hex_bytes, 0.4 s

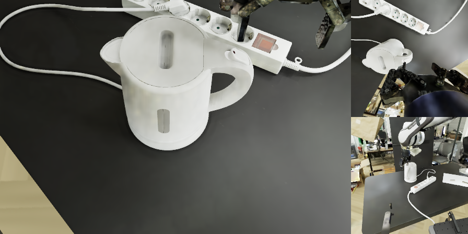R 122 338 267, -2 99 -14, 99 0 -11, 89. Camera 539, 0 90 44, 100 0 0

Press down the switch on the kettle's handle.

7F181283E8007FF82B000
